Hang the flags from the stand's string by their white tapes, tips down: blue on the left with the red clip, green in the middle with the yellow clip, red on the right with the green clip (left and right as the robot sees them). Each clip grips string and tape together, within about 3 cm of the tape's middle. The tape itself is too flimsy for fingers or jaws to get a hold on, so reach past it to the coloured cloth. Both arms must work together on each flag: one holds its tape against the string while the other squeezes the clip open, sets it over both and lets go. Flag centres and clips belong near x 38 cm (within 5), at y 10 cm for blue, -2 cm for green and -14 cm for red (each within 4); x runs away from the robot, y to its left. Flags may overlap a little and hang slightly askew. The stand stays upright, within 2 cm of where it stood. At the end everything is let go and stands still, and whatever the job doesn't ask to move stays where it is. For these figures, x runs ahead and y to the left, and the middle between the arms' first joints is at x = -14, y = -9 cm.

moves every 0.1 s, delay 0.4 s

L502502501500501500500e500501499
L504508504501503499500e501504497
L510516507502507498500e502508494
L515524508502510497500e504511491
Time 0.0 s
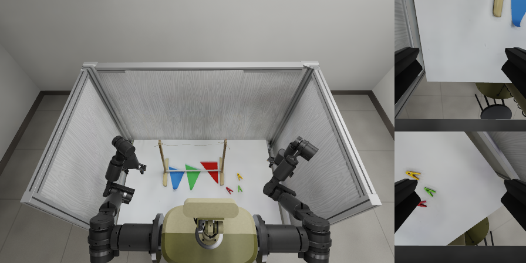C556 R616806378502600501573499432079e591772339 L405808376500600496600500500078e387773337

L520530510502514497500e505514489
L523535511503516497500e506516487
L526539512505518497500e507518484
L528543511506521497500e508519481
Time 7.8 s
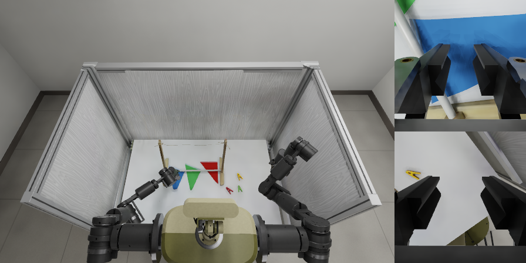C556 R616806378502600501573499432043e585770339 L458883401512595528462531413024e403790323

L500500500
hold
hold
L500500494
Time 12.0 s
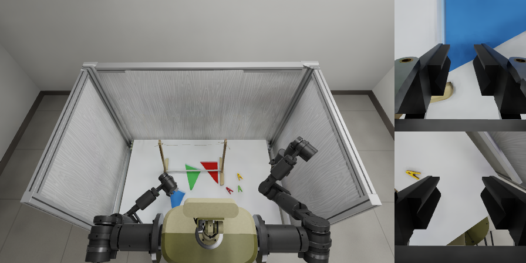C556 R616806378502600501573499432043e585769339 L453871375503600506463507407025e408796312

hold
hold
hold
hold
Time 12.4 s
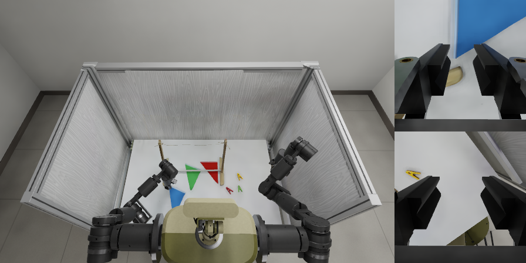C556 R616806378502600501573499432043e585769339 L451867380501600501463501407025e411791322

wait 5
L501509501500501500500e501500500
L503529503500504500500e502500500
L503544503500507500500e504500501
L502537501500505501500e504500501
L501516500e502499501
L500502500
hold
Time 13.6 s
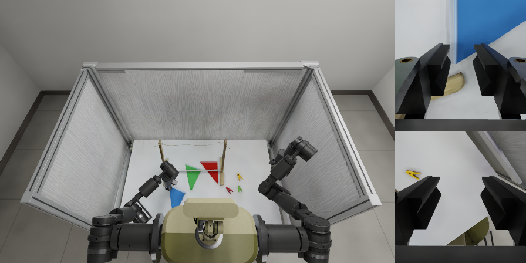C556 R616806378502600501573499432043e585769339 L452878380501600500457500410025e411791322

hold
hold
hold
L500501501
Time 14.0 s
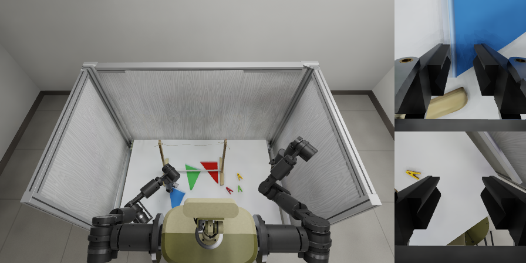C556 R616806378502600501573499432043e585769339 L452882380500600500456500410025e412791322

L501502502
L501502502
L501502502
L500502502
L500502502
L500501501
L501501501
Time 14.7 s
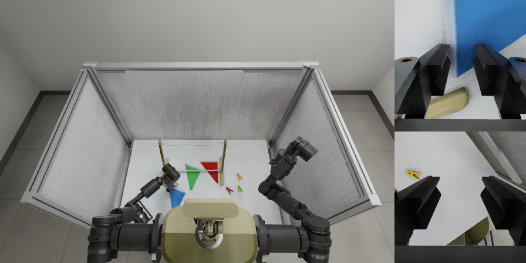C556 R616806378502600501573499432043e585769339 L452883380500600500456500410025e413791323

L501502502e497497505
L501502502e496497505
L500501501
L500502500
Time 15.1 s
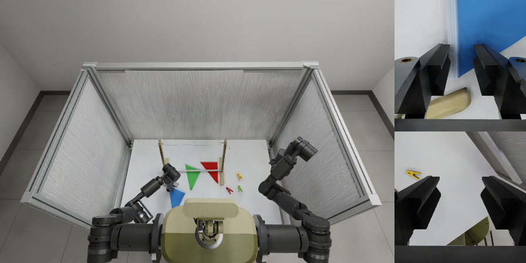C556 R616806378502600501573499432043e585769339 L452883381500600500456500410025e413790323

L500503500
L500503500
L500502500
L500502500
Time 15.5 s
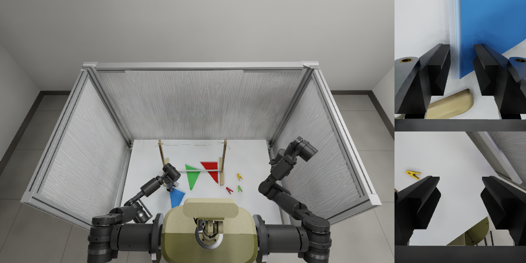C556 R616806378502600501573499432043e585769339 L453884382500600500456500410025e412789325

L500503500
L500503500
L500500500
L500500500
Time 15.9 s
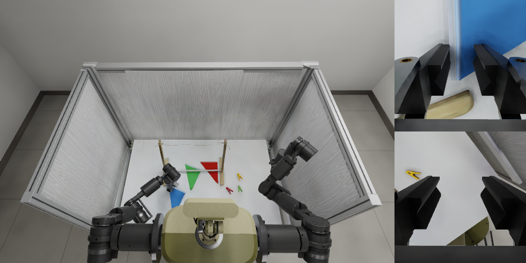C556 R616806378502600501573499432043e585769339 L453885382500600500456500410025e412789325

hold
hold
L500500500500500500475
L500500500500500500475
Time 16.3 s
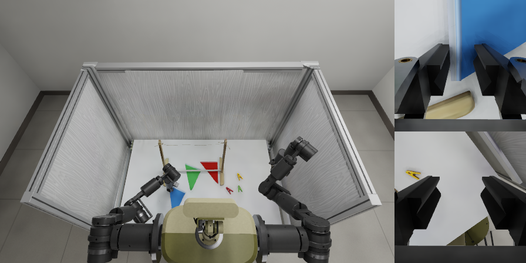C556 R616806378502600501573499432043e585769339 L453885382500600500456500410025e412789325

L500500500500500500484
L499502498500499500493
L500500499500500500492
L500500499500500500492
hold
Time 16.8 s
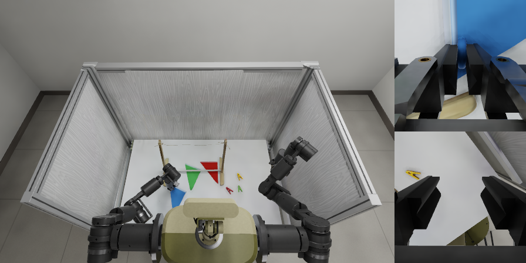C556 R616806378502600501573499432043e585769339 L453885382500600500456500410008e412789325

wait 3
R500501500e500501499
R501504501500501499500e500503498
R501508503501503499500e499505496
R501512504501504498500e499508493
R501515505502505498500e499510491
R501519506502506498500e499512489
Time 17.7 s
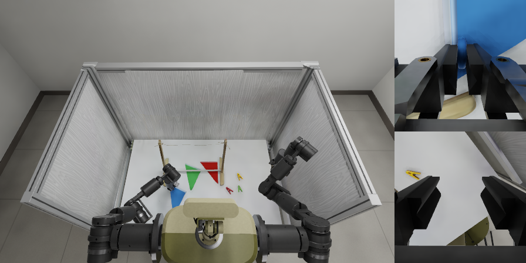C556 R616807378503600501573499431043e585770339 L453885382500600501456501410008e412790324

R500523507503507498500e499514486
R498526508503508498500e499516484
R496528508504509499500e498516482
R493530508504510500500e498517480
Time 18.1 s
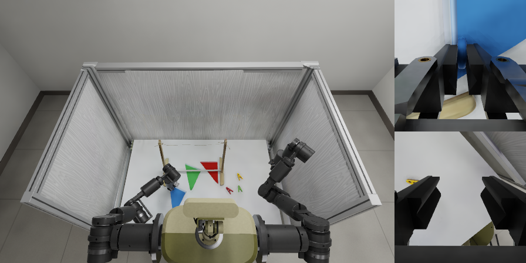C556 R617813381506600503566499425043e584774335 L453885382500600501456501410008e412790324

R490532507505511501500e498518478
R487534507506511502500e498518475
R483535506506513503500e498517474
R479535505505514504500e498516473
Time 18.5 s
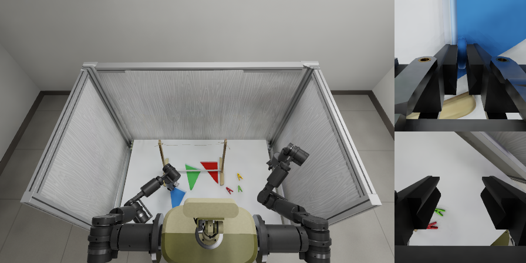C556 R615824385508599508555503416043e584781328 L453885382500600501456501410008e412790324

R476536503505514506500e498515472
R473536501506515508500e498515470
R470535499505516510500e498514469
R467533496504517511500e498512469
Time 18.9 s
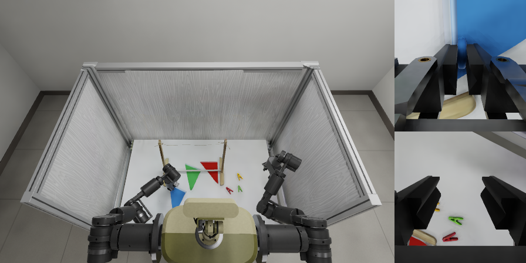C556 R609838388506599516536512408043e583788317 L453885382500600501456501410008e412790324

R465531494504517511500e497511468
R464530491503517512500e497510467
R464528489502518514500e498508468
R465525488501519514500e498507469
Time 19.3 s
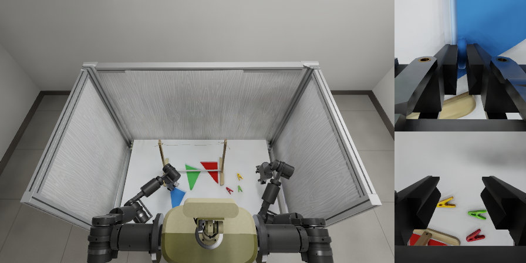C556 R596852389498597523509523403043e582793305 L453885382500600501456501410008e412790324

R466522487500519514500e498505470
R467519486500518514500e498504471
R469517485499517514500e498503472
R471514485498517514500e498502475
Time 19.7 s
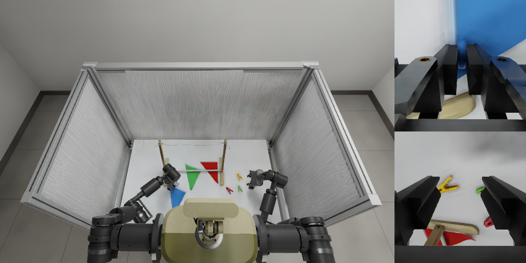C556 R581864385486595529477526406043e580797292 L453885382500600501456501410008e412790324

R474512486498516513500e499501477
R477510486498514511500e499500479
R481508487497513510500e499499482
R484506490497511508500e499499486
